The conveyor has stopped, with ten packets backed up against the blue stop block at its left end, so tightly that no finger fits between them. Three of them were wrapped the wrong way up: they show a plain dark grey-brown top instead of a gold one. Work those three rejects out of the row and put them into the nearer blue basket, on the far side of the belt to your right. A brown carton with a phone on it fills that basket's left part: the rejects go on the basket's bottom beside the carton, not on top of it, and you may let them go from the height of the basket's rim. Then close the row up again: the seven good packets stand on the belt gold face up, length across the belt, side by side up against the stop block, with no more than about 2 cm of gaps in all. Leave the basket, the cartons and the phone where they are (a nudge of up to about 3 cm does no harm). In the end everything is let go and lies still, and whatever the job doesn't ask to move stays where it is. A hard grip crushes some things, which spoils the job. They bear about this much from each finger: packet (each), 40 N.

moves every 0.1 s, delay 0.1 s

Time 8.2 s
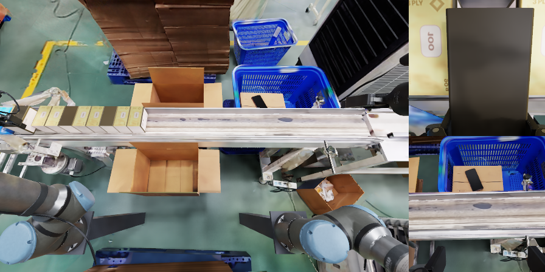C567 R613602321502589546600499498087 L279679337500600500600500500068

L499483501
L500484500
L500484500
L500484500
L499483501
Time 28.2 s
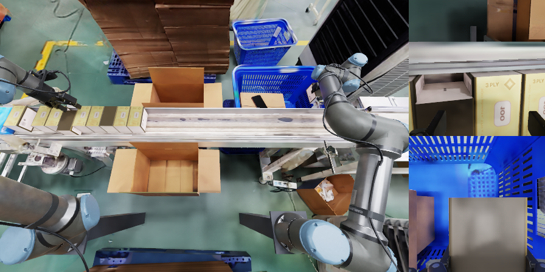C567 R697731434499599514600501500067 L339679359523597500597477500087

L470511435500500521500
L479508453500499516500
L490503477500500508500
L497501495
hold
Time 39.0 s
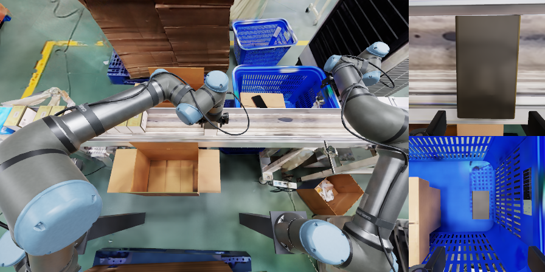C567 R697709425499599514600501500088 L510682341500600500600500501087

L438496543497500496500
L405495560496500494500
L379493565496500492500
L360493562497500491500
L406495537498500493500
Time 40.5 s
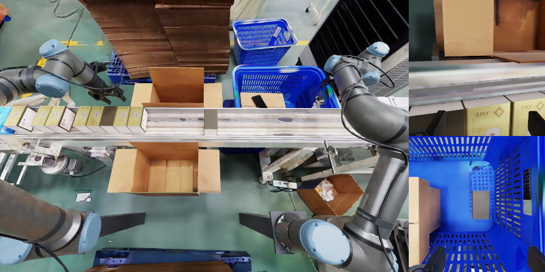C567 R697709425499599514600501500088 L392677372529596500596471501087

hold
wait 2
R492498503
R470494510
R436489518500500499500
R400483523500500498500
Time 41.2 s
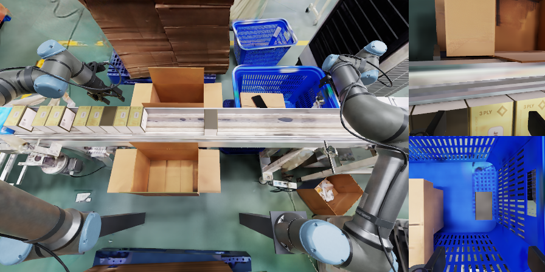C567 R688707428499599514600500500088 L392677371529596500596471501087

R369477522
R344473515501500497500
R393482507
R383481496
R364479483502500499500
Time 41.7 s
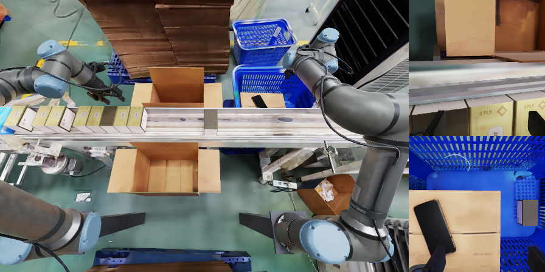C567 R637699433503599514600497500088 L392677371529596500596471501087

R376482483
R378481470503500499500
R370481453503500499500
R382483455
R393484446503500500500
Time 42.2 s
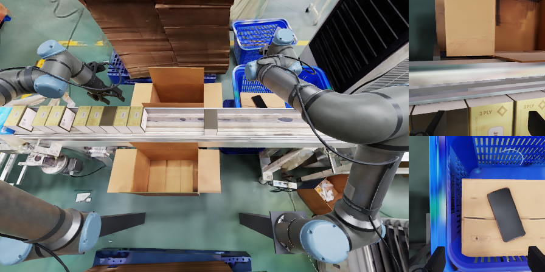C567 R571689416504598518600495501088 L392677371529596500596471501087

R393486431504500500500
R403488437503500500500
R419489435504500501500
R426492427504500502500
R408490399505499502500
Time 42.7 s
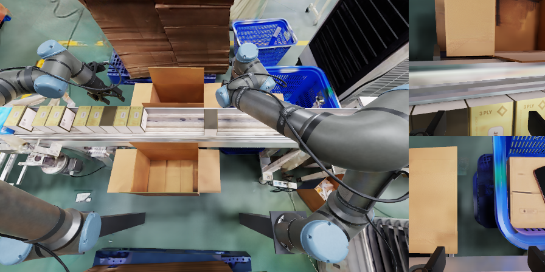C567 R532684387503597524600497500088 L392677371529596500596471501087

R431491410504500502500
R449495424503500502500
R466497442502500503500
R481499464
R493499485
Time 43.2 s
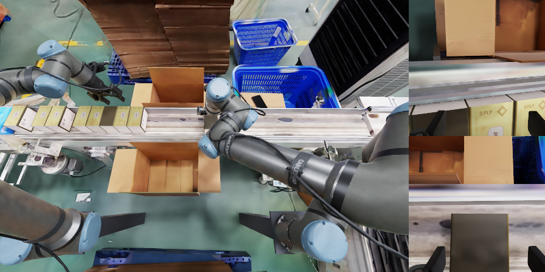C567 R511682356500596528600500500088 L392677371529596500596471501087

R498500496
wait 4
R500507500
R500513500
R500517500501501500500 L500504504
R500518500 L500509508
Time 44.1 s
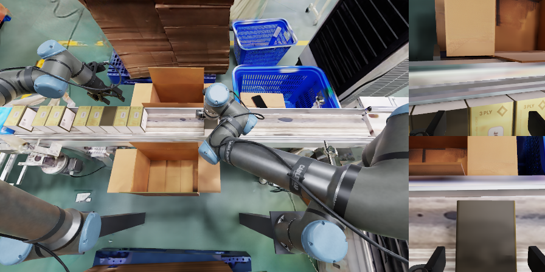C567 R510684354500596528600500500088 L392677371529596500596471501087

R500518500 L501512511
R500519500 L501512510
R500514499 L501512506
R500509499 L501514502
R500505500499500500460 L501511496
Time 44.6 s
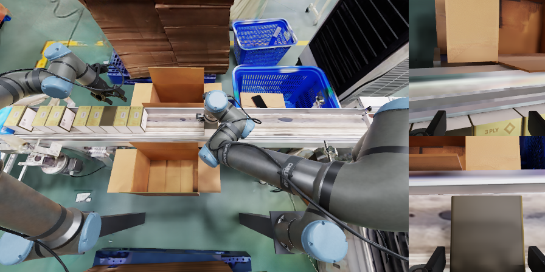C567 R510690354500596529600500499088 L392683375529596500596471501087

R500504500499500499460 L501509490
R500503500500500500460 L501503486
R499501501500500500475 L500499486
R500501501500500500478 L500498491
R500500500500500500478 L500498491
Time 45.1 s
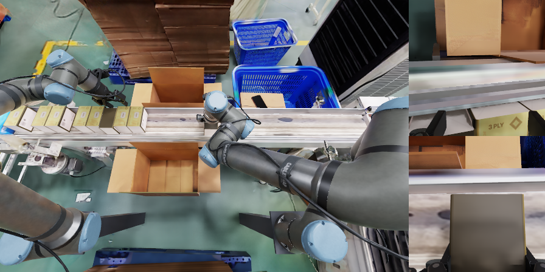C567 R510691354500596529600500499067 L393686370529596499596471501087

R500499500500500500478 L500498491
R500498500 L500498490
R500492500 L500493493
R499486500 L500489495
R499482501 L500484496
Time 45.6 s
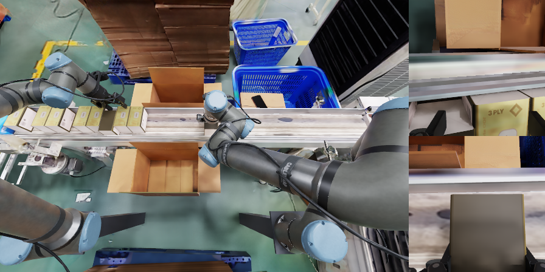C567 R510690354500596528600500499067 L393684366529596500596471501087

R499481501 L500484497
R499482501 L500483496
R499481501 L500484495
R499488500 L500489496
R499493500 L500495498
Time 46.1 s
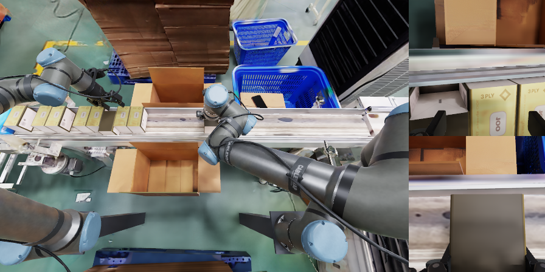C567 R510683354500596528600500499067 L393679364529596500596471501087

hold
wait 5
R502486504
R505462508
R508451510
R506467506
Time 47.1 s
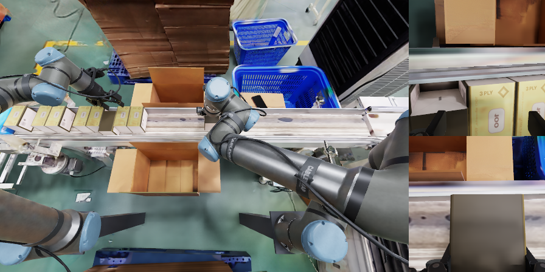C567 R511672356500596528600500499067 L393678364529596500596471501087

R503490503
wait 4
R501501504
R503502517
R507503536
R514506556499500499490
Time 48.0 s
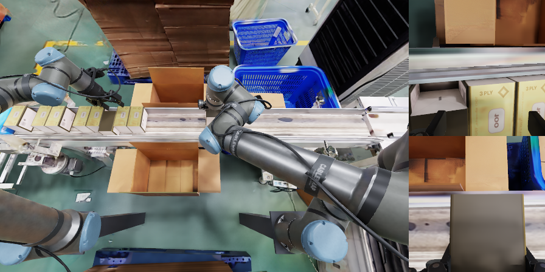C567 R513669362500596528600500499067 L393678364529596500596471501087

R522509574
R534515589498500499490
R549521601
R567528609497500500490
R586534613
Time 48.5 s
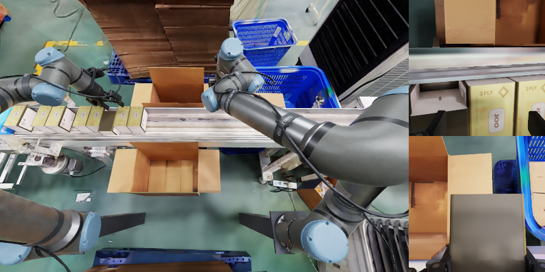C567 R526675397501596527600499500067 L393678364529596500596471501087

R604541612
R573529569
R584534563
R603540562
R594535557
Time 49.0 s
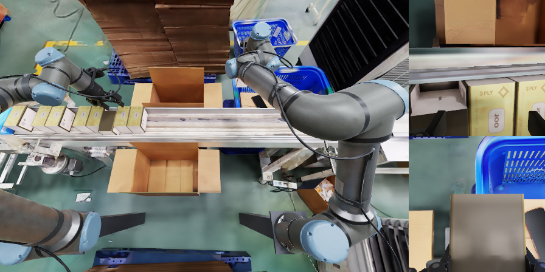C567 R564689437500597525600500500067 L393678364529596500596471501087

R599539544500500501490
R612543538
R603539534
R601540521
R605541513501499500490
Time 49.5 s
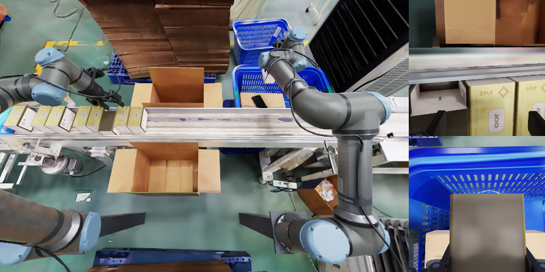C567 R611707457499597526600501500067 L393678364529596500596471501087

R596537511
R586535501
R582532497501500500490
R602540493
R576532490
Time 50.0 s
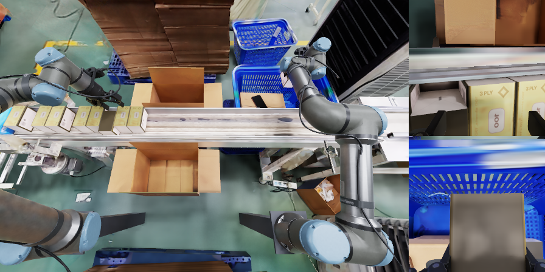C567 R654723460499596528600501500067 L393678364529596500596471501087

R545520493501500500490
R520510496
R504503498
hold
hold
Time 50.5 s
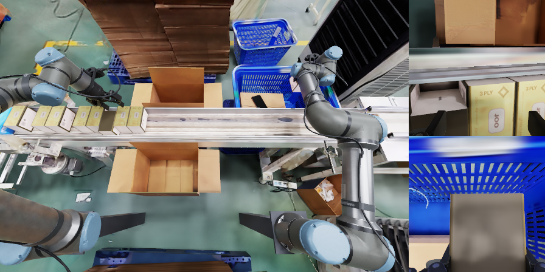C567 R670730458499596528600501500067 L393678364529596500596471501087

R500498501
R500498501
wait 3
L493504483500500505500
L477511447500500516500
L461517413500500527500
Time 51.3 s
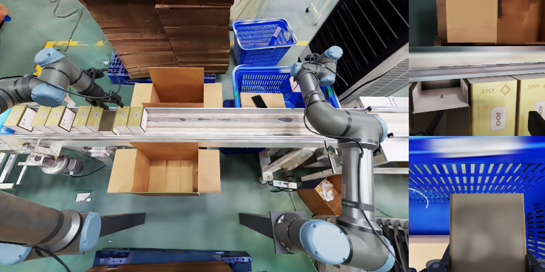C567 R670729458499596529600501500067 L390680358523597500597477501087

L462514419500500526500
L479507456500500515500
L494502488500500504500
hold
hold
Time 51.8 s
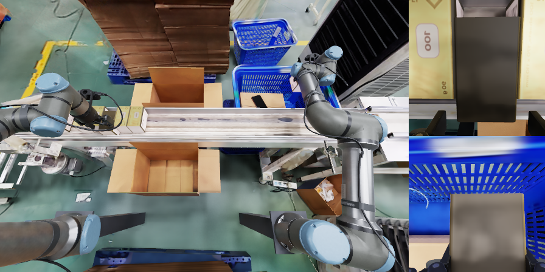C567 R670729458499596529600501500067 L380683338500600500600500501087

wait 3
R500499500500500500521 L500506500
R500499500500500500521 L500511500
R500498500500500500521 L500515500
R500498500500500500512 L500515500
R500497500 L500515500
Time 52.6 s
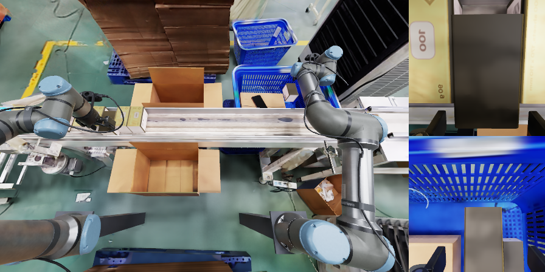C567 R670729458499596529600501500088 L380686338500600500600500501087

R500497500 L500515500
R500493498 L500511499
R500491497 L500508499
R500490495 L500504499500500500460
R500491495 L500503500500500500460
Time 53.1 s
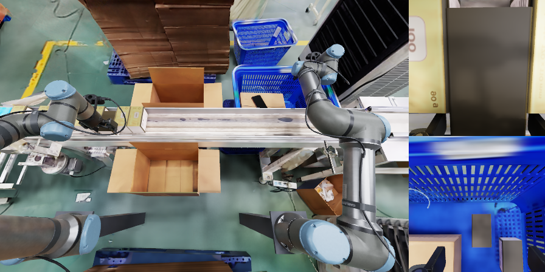C567 R670726457499596529600501500088 L380691338500600500600500501085

R500491495 L500502500500500500460
R501490495 L500501500500500500477
R501491495 L500500500500500500477
R501491495 L500498500500500500477
R500491496 L500493500
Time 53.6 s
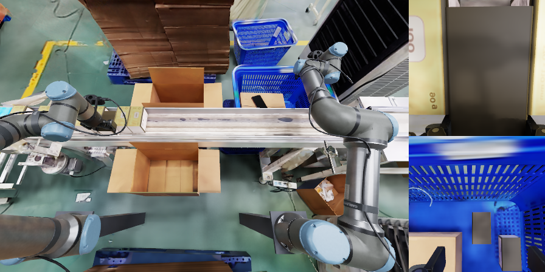C567 R670722455499596529600501500088 L380692338500600500600500501068

R501491495 L500487500
R501491495 L499483501
R501491495 L499483501
R500491495 L499484501
R500491495 L500484501
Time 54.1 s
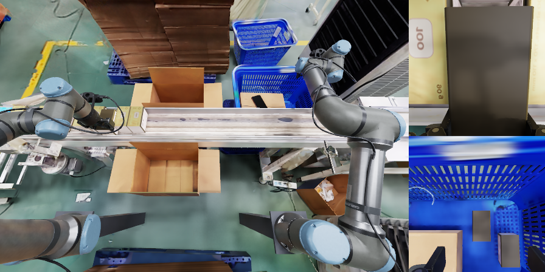C567 R670717453499596529600501500088 L380686337500600500600500501068

R501491495 L500484501
R501491495 L500483501
R501491495 L500483501
R500491495 L500483501
R501491495 L500484501
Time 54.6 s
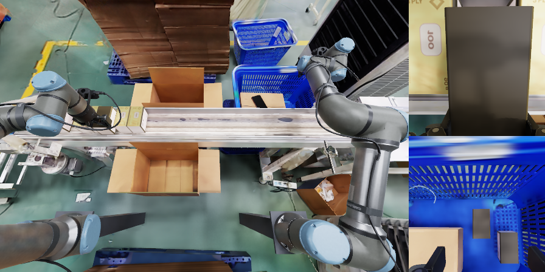C567 R670713452499596529600500500088 L380679337500600500600500501068

R501491494 L500484501
R501491495 L500483501
R500491495 L500483501
R500491495 L500483501
R501491495 L500484501
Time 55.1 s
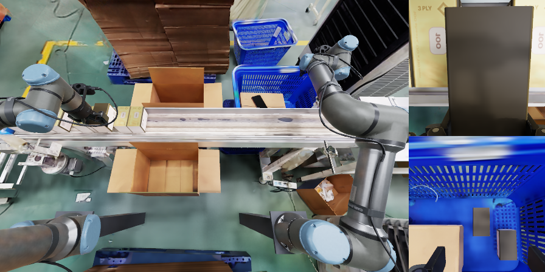C567 R670709450499596529600501500088 L380673337500600500600500501068

R501494497 L500489501
R501499498 L500494501
hold
hold
hold
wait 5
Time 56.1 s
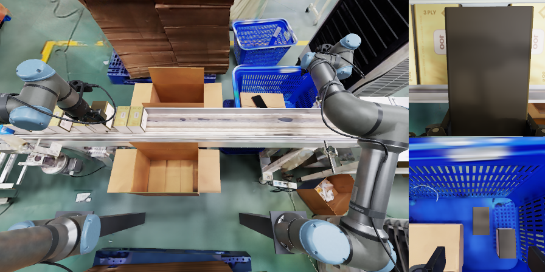C567 R670707449499596529600501500088 L380669338500600500600500501068

L505499503
L518496513
L538492526
L562489537
L585489542
L608490541
L627494534
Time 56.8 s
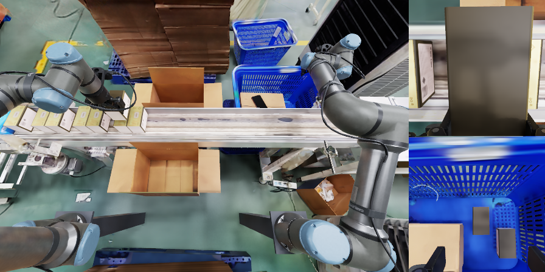C567 R670707449499596529600501500088 L404665352500600500600500501068

L642498522
L651504506
L653509489
L647513473
L632516462
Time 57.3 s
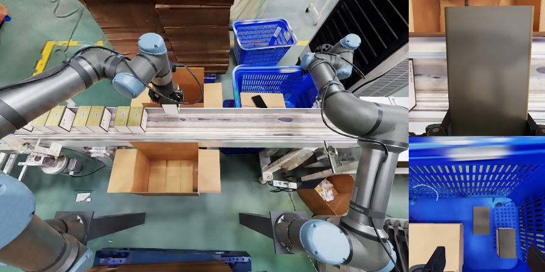C567 R670707449499596529600501500088 L475665356500600500600500501068

L611516457
L584515461
L552511472
L522507487
L505503496
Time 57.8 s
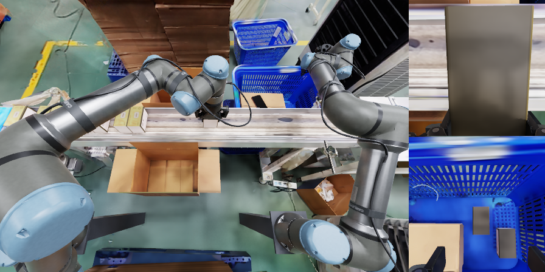C567 R670707449499596529600501500088 L509669342500600500600500501068

L500502500
hold
L500502500
L500502500
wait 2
L501523501
L501563501
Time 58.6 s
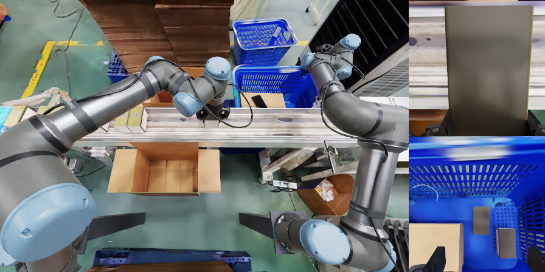C567 R670707449499596529600501500088 L510671342500600500600500501068

L499581499
L498554498
L499517499
hold
hold
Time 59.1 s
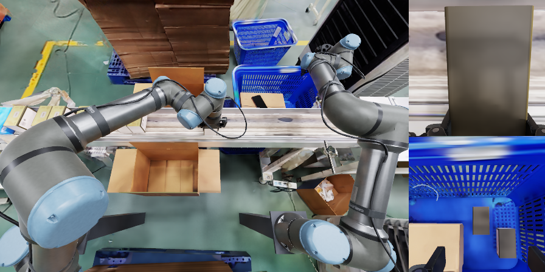C567 R670707449499596529600501500088 L510691341500600500600500501068

hold
L500501500500500500520
L500501500500500500520
L500501500500500500520
L500499500500500500511
L500495500
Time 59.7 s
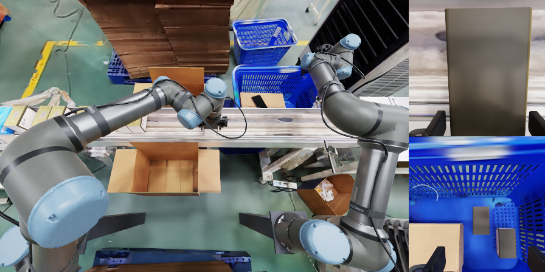C567 R670707449499596529600501500088 L510691341500600500600500501087

L500490500
L500486500
L500483500
L500484500
L500484500
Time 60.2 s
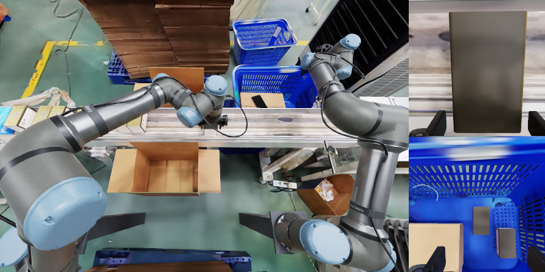C567 R670707449499596529600501500088 L510687341500600500600500501087

L501484500
L501483500
L501488500
L500493500
L500497500
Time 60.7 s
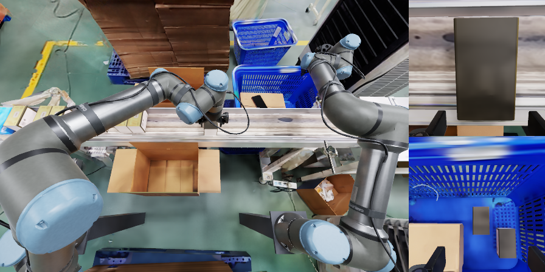C567 R670707449499596529600501500088 L510682341500600500600500501087

L500497500
hold
hold
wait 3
L487500506501500501500
L453501521502500506500
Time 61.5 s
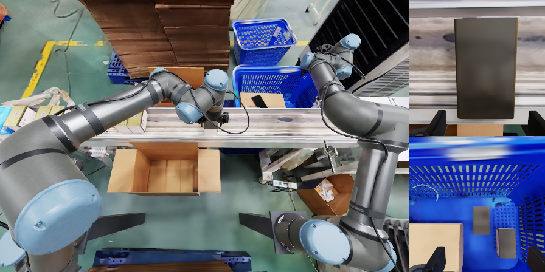C567 R670707449499596529600501500088 L510681341500600500600500501087

L405501538503499512500
L362500546503499517500
L399500530502499512500
L389498523501500514500
L376498514499500516500
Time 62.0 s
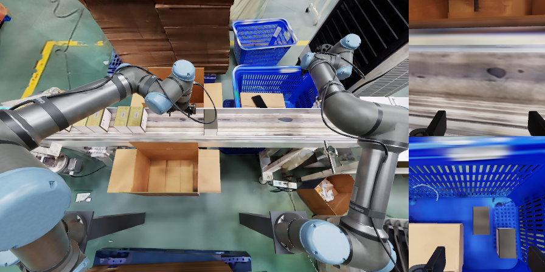C567 R670707449499596529600501500088 L469681355482598503598518502087

L389498511499500514500
L404497501498500512500
L417498496498500511500
L414497493497500511500
L461498496499500505500
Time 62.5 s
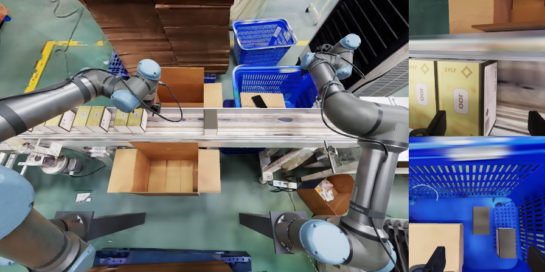C567 R670707449499596529600501500088 L421680357462592501592538501087

L491500499
hold
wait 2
R489498501
R460493502498500501500
R417485502497500502500
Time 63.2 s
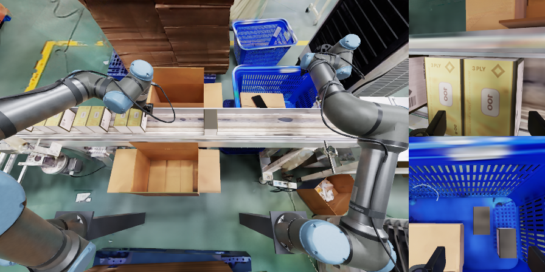C567 R668707449499596528600501500088 L415680356459591500591541501087

R374474498495499503500
R341470486494499504500
R389477487496499503500
R378476472496500502500
R359474453494500502500
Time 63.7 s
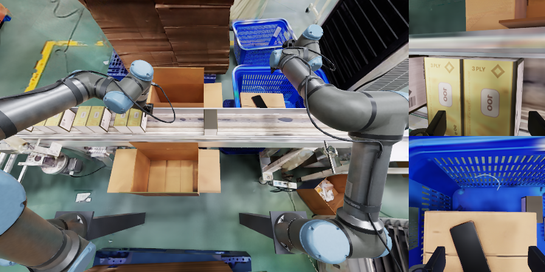C567 R616699445495598521600505501088 L415680356459591500591541500087

R372477456495500501500
R377476442494499501500
R374478420494500500500
R386479427494499500500
R402481420495500499500
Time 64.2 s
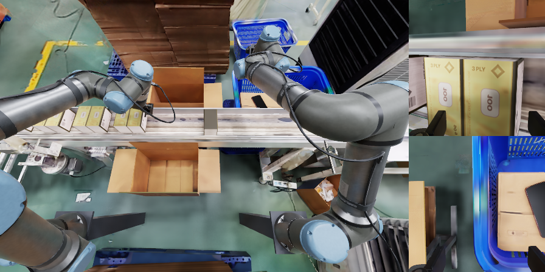C567 R557690417493599510600507500088 L415680356459591500591541500087

R409484407495500498500
R419486414495500498500
R439487419497500498500
R449491417497500497500
R441491394496499496500
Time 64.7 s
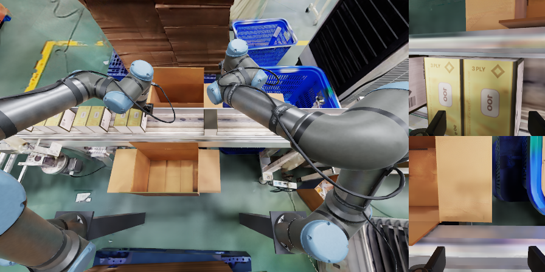C567 R520685375497600502600503500088 L415680356459591500591541500087

R462492420497500497500
R480495450
R491496478
R497498495
R499498500
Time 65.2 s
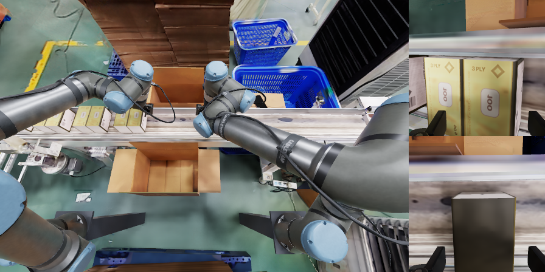C567 R510683353500600500600500500088 L415680356459591500591541500087

R499498500
R499498500
R499498500
R499498500
R500498500
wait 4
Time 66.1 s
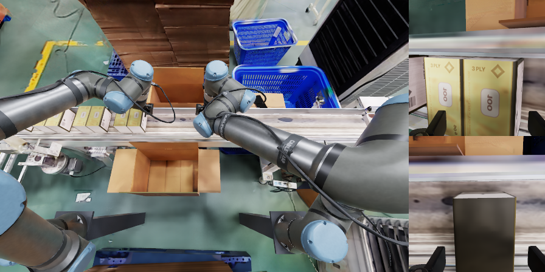C567 R510683353500600500600500500088 L415680356459591500591541500087

L498506500
L497511500
L496516500
L495516500
L492515500
L490512500
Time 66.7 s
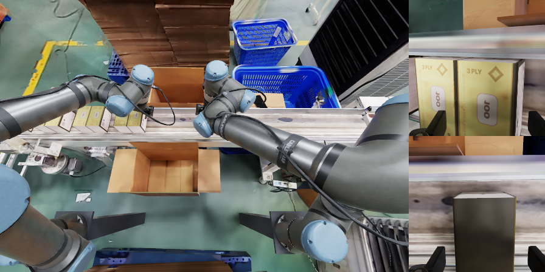C567 R510683353500600500600500500088 L414685356459591500591541500087

L486507500
L485503500
L483500500
L483498501
L482498501
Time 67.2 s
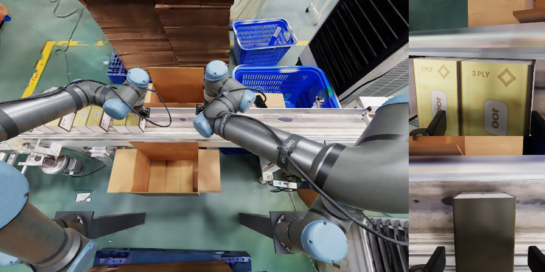C567 R510683353500600500600500500088 L407688356459591500591541500087

L482498501
L483498501
L483498501
R499505499 L483498501
R498511499 L482498501
